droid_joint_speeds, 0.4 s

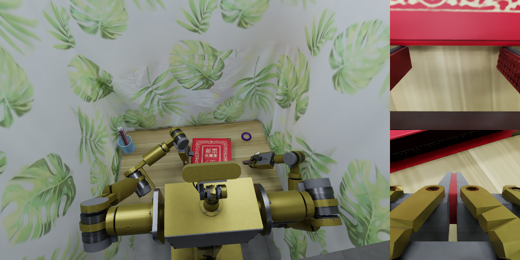R joints 104 -93 91 110 35 -99 130, 392 -283 63, 32 60 -74, 88 -47 0, 0. L joints -125 -102 148 -76 -30 96 35, 446 70 30, -2 -16 -99, -99 13 0, 83. Camera -193 46 1306, 57 -2 -82, -7 -100 -3

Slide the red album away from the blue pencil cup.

[0.00, 0.00, 0.00, -0.01, 0.00, 0.01, -0.01, 1.00, -0.01, -0.05, 0.01, 0.05, 0.01, -0.02, -0.01, 0.00]
